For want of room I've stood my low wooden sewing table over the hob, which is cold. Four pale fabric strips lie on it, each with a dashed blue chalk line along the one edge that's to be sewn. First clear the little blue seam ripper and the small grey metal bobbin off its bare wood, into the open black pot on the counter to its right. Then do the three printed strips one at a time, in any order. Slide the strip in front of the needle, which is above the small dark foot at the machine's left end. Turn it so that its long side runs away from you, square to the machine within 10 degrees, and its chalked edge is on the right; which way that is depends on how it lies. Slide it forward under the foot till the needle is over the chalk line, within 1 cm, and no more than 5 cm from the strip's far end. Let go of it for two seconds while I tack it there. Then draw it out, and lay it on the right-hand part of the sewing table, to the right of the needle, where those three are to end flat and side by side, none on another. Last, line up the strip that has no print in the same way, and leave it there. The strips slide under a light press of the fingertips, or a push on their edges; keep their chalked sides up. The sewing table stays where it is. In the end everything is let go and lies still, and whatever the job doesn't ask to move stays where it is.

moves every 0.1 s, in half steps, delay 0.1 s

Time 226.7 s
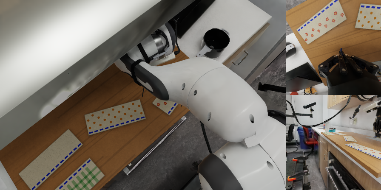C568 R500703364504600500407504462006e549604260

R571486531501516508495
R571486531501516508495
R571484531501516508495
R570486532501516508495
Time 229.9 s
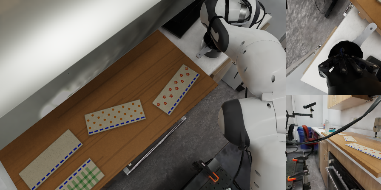C568 R584718402502600498402503517006e571627286

R479514509503500505495
R478512508503500505495
R478512508503500505495
R478514508503500505495
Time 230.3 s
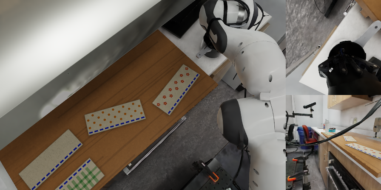C568 R584721403503600498402503518006e571629287

R478512508503500505495
R478506508503500505495
R478500505503500505495
R478498505503500505495
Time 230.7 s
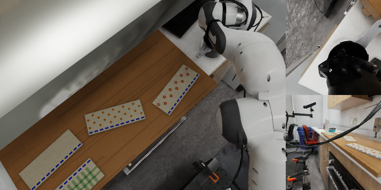C568 R584723403503600498402503518006e571629287

R478496505503500505495
R478496505503500505495
R482496503
R487496500
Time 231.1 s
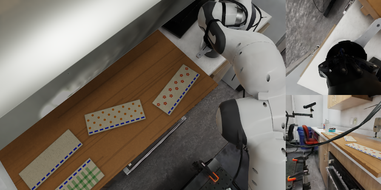C568 R582723403501600499402502518006e571630287

R493496499
R500496497
R503496497
R503496497
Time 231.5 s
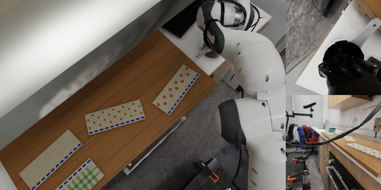C568 R580723404501600499402501518006e570629287

R503496497
R504496498
R504498498
hold
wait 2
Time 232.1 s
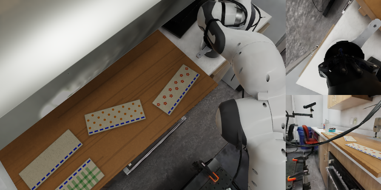C568 R581723404501600499402501518006e570629287

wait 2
R500500500500500500514
R500500500500500500510
R500500500500500500509
hold
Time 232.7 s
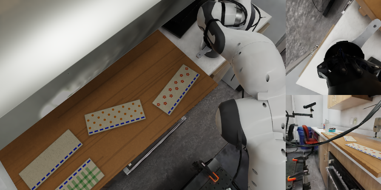C568 R581723403501600499402501518016e570629287

hold
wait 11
R500488500
R500476500
R500450500
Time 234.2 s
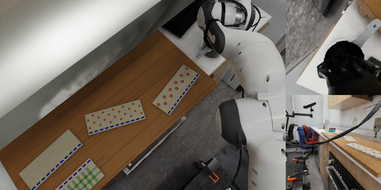C568 R581722404501600500402501517015e570629286

R498426499
R498408496
R498400496
R486408486
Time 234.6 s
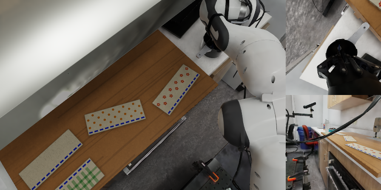C568 R581713404500600501402500517015e570625285

R474420475
R454450459
R440476444495502496500
R434494432495504496500
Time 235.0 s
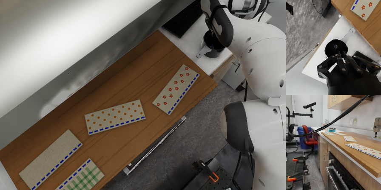C568 R575701402498600501401498516015e569620281

R434502429497506495500
R436502430498506493500
R439502430501506493500
R439500433501506493500
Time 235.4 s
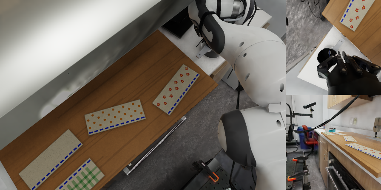C568 R563701393497600499401497515015e565613275

R439498433501506493500
R440496434501506493500
R439496436502506494500
R439496439502504494495
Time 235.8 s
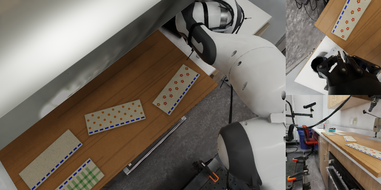C568 R553702384498600498401498516015e562607268

R438494440502504494495
R437494442502504494500
R435494443504506495500
R434494445505506494500
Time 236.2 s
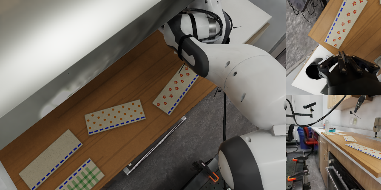C568 R542703375498600498401498516010e559602262

R433492446505504494500
R433492446504504495500
R432492448504504495500
R433490449504506495500
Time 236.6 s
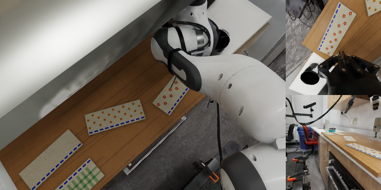C568 R529704364498600497401498516010e558598255

R432490451505506494500
R431490452505504494500
R431490452507504495500
R431490455507504495500
